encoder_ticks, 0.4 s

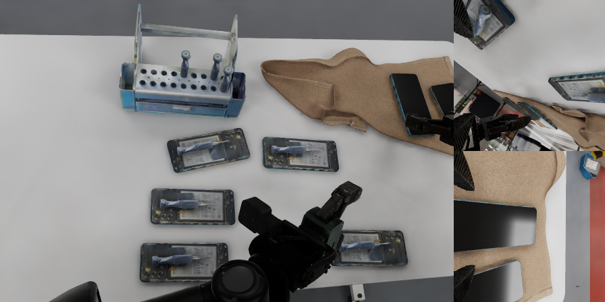R joints -30 -41 18 -72 -43 46 2, 612 -416 37, 67 6 -74, 7 -100 -1, 94. L joints -30 27 -76 -114 148 -29 21, 361 -176 101, 42 -77 -49, 65 -12 75, 94. Camera 152 207 889, 38 -16 -91, -6 -99 15
1712,1585,2256,1224,1554,2572,2076,94,1710,2360,1185,752,3733,1715,2287,94

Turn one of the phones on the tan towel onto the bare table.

1713,1597,2266,1249,1567,2547,2083,94,1710,2360,1185,752,3733,1715,2286,94
